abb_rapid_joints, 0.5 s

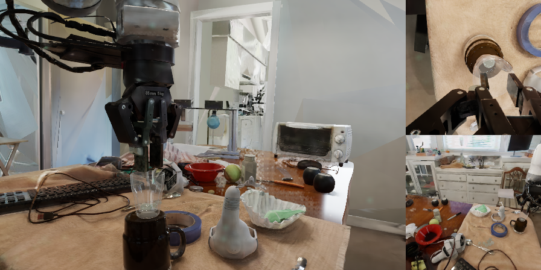R joints -16 -22 12 -160 5 140 66, 370 -33 180, 2 0 -100, 97 25 2, 25. Camera 159 -368 262, 69 72 -10, 73 -69 4
MoveAbsJ [-16.5,-22.0,12.3,-160.0,5.4,139.9,65.9], vmax, fine, tool0;
g_MoveTo 24.7;

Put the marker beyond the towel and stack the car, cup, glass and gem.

MoveAbsJ [-16.0,-20.2,11.5,-148.2,4.0,128.8,66.9], vmax, fine, tool0;
g_MoveTo 70.2;
